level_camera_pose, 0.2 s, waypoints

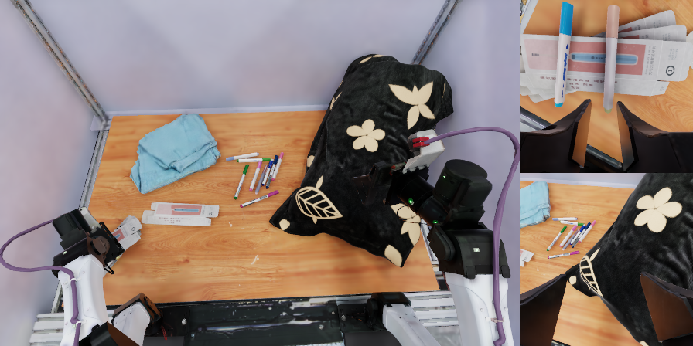R 266 569 314, -34 39 86, 94 13 31, 88. L -415 832 199, -31 89 35, 76 1 65, 34. Camera 902, 1 87 49, 100 -1 0
R566642328466539586594513531088 L396708300469589535576501565034

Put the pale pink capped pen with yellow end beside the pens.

L396710301470588538578500562034
